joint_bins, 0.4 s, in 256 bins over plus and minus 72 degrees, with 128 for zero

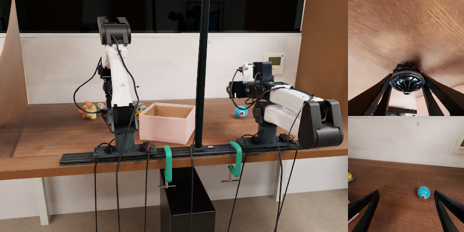R joints 5 1 4 -12 -2 -3, 234 -222 174, 98 11 -16, 12 -99 4, 93. L joints 10 104 57 -54 3 -20, 247 279 19, -17 -9 -98, 50 -86 -1, 50. Camera -875 224 422, 94 -15 -30, -16 -99 0

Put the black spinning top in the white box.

128 128 128 128 128 128 255 127 119 138 113 128 128 20
